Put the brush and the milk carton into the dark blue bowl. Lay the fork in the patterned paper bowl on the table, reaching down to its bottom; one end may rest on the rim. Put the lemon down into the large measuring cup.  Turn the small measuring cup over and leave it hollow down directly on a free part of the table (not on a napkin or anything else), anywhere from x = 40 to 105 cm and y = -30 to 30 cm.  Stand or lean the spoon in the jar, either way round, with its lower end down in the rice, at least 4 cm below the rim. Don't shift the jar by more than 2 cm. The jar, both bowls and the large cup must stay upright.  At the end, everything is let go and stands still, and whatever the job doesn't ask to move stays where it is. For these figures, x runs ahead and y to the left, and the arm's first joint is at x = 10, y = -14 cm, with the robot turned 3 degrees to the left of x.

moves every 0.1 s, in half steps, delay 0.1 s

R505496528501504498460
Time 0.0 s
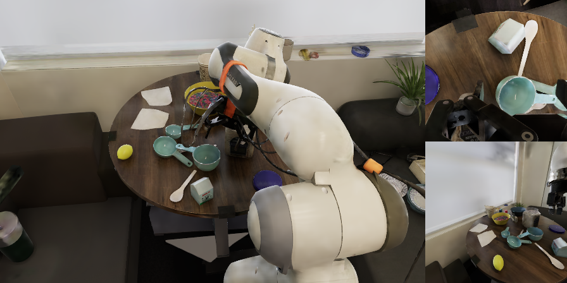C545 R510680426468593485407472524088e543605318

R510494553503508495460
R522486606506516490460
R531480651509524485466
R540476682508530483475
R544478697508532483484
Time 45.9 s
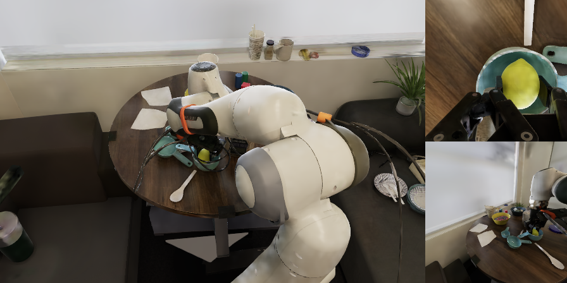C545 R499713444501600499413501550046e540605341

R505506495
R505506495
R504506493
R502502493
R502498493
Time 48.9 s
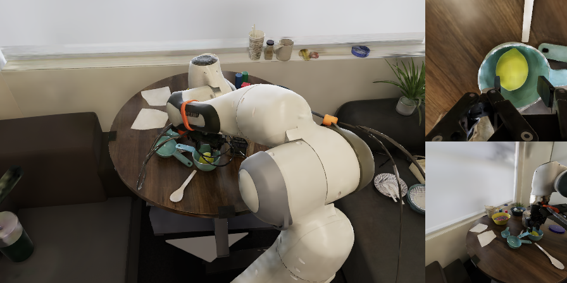C545 R499706445500600501409500542050e541604338

R497460503491422515500
R495470505492414519500
R494474508495412520500
R491480515497410519500
R488484518497410521500
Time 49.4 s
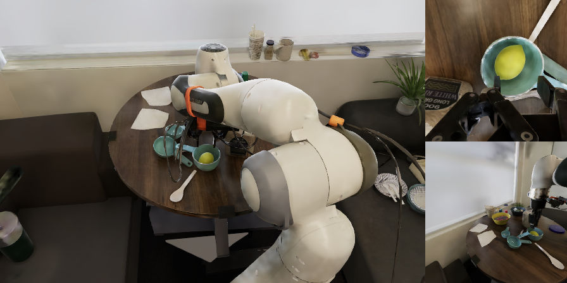C545 R499700446493600497400493494050e542604338

R486486524499408521500
R483486529500408523500
R479486545502408522500
R476486558504410524500
R469490587506410523500
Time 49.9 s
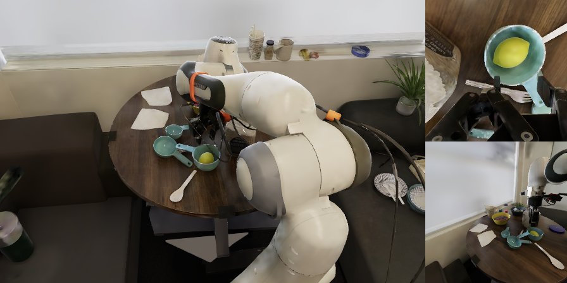C545 R498698451484598492420483442050e540605344

R464494609507410525500
R465500617509410525500
R466504616509410527500
R470506607511412526500
R471504601513412527500
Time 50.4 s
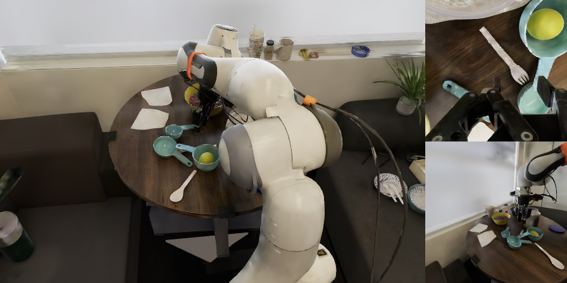C545 R493698467476596487465479409050e533610360

R471502593516412529500
R467500587518412530500
R469500585519412532500
R468500583521414532500
R472498574518426530500
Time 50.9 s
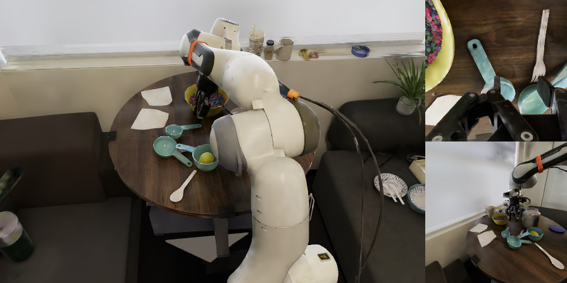C545 R490701481469593482520487403050e530620376

R473496563517438525500
R478492543511458518500
R480488528507474513500
R484486517504486509500
R484484510502492508500
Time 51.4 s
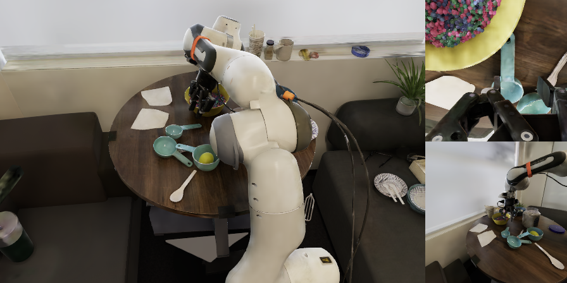C545 R488703489465591479548498412050e530627385

R487484505502494506500
R487486505502494506500
R491490504501496504500
R495496503
hold
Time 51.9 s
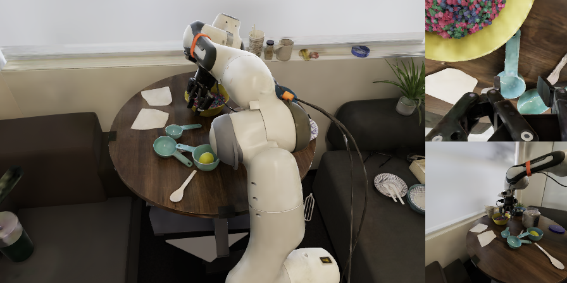C545 R486701490464591479550500414050e530628386

hold
hold
hold
hold
hold
R492522492502500499488
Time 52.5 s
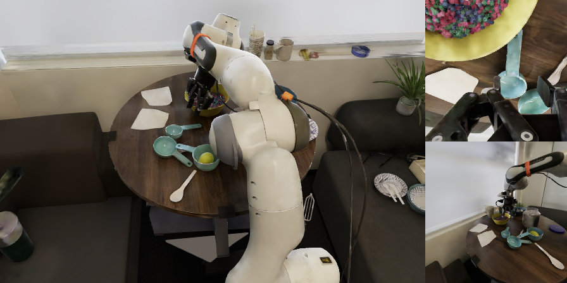C545 R486701490463590478551500414050e530629387

R484546486502502499489
R484546486502502499491
R479556483
R477554483
R478552485
